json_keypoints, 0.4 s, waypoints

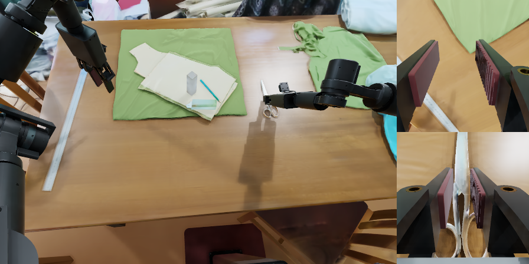R 562 -123 20, 59 4 -81, 8 -100 0, 17. L 559 459 142, 1 1 -100, -56 -83 -2, 38. Camera 74 215 755, 44 -7 -90, -7 -100 4
{"right": {"points": [492.3, -128.4, 117.0, 561.1, -104.5, 19.8, 563.9, -141.5, 19.8]}, "left": {"points": [558.0, 457.2, 261.8, 543.1, 434.6, 141.3, 575.3, 482.9, 142.3]}}

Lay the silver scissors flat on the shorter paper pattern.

{"right": {"points": [491.2, -128.5, 142.2, 561.4, -108.8, 45.9, 563.6, -137.2, 45.8]}, "left": {"points": [557.5, 456.8, 262.4, 542.5, 433.3, 141.9, 575.9, 483.2, 142.9]}}
